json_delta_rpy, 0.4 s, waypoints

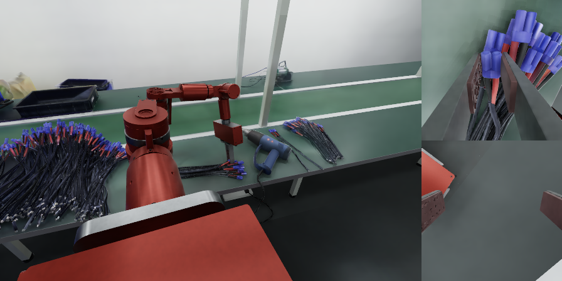R 369 -414 157, 13 -6 -99, 62 -78 13, 94. L 362 673 22, 5 -30 -95, 16 -94 30, 17. Base. Head 72 34. Camera 68 56 609, 25 77 -58, 95 -31 0

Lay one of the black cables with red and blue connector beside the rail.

{"right": {"position": {"x": 0.0, "y": 0.1, "z": -0.2}}, "left": {"position": {"x": 0.6, "y": -1.6, "z": 12.1}, "rotation": {"roll": -0.2, "pitch": 0.1, "yaw": -0.1}, "grip": 0.12}, "base": {"forward": 0.1, "left": -0.1, "turn_left": 0.0}, "head": {"pan": -0.1, "tilt": -0.1}}
